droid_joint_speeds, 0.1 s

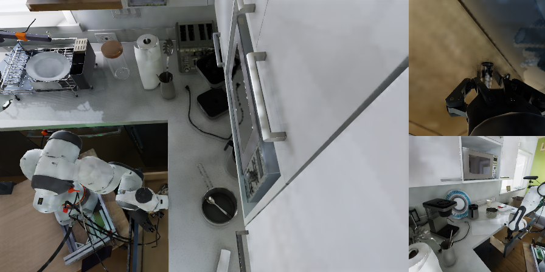R joints -41 12 2 -157 1 171 -59, 300 -242 -144, 0 0 -100, -31 95 0, 47. Camera 358 -620 1315, 25 39 -89, 85 -52 1

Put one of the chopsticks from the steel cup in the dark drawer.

[0.01, -0.02, -0.01, -0.01, -0.01, 0.01, 0.01, 0.45]
